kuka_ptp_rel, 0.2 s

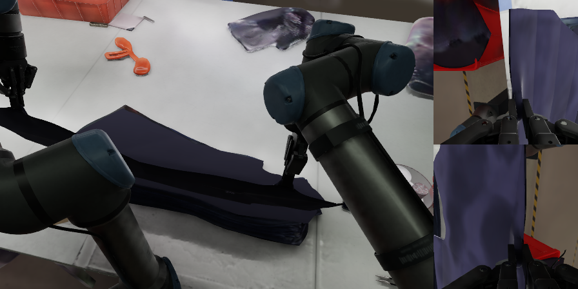R joints -50 -94 -69 -129 112 122, 329 -64 439, -52 5 -85, -86 -6 51, 9. L joints -45 -105 -52 -130 109 -43, 380 620 468, -41 4 -91, 91 -9 -42, 9. Camera -47 4 1007, 60 14 -79, 23 -97 0

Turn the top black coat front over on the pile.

R: PTP_REL {A1 0.80, A2 0.74, A3 0.37, A4 -1.65, A5 0.90, A6 1.02}
R: GRIP(0.0)
L: PTP_REL {A1 0.64, A2 -0.06, A3 1.67, A4 -2.17, A5 0.61, A6 0.54}
L: GRIP(0.0)
